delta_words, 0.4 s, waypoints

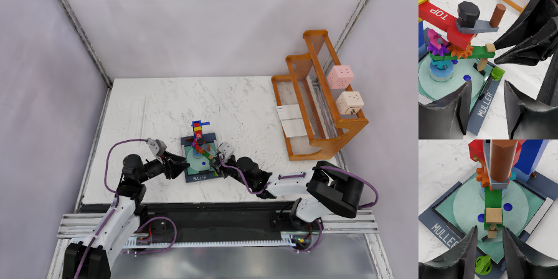R 10 855 391, -74 26 63, 64 -3 77, 28. L -106 802 367, 85 9 51, 51 -32 -80, 36. Camera 953, -1 87 50, 100 1 0

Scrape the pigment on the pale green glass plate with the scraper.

R left 6 up 17 away 6 tipaway 2 tipleft 3 open 1 L open 1
